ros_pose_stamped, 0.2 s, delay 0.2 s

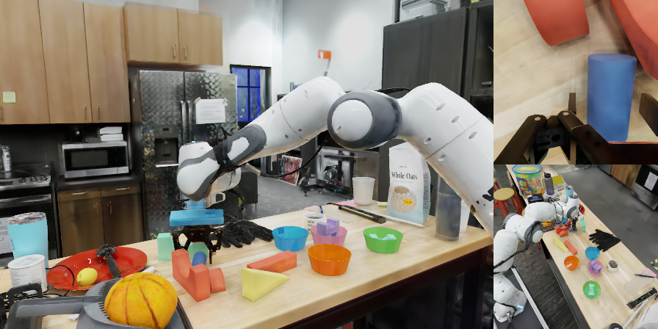R 703 199 21, -1 0 -100, 61 80 0, 64. Camera -79 663 440, 76 -63 -15, -64 -77 -2
pose: {position: {x: 0.7032, y: 0.1985, z: 0.0211}, orientation: {x: -0.320, y: -0.947, z: 0.001, w: 0.004}}
gripper: {position: 0.0639}

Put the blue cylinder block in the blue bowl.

pose: {position: {x: 0.7033, y: 0.1984, z: 0.0211}, orientation: {x: -0.320, y: -0.947, z: 0.002, w: 0.003}}
gripper: {position: 0.0195}
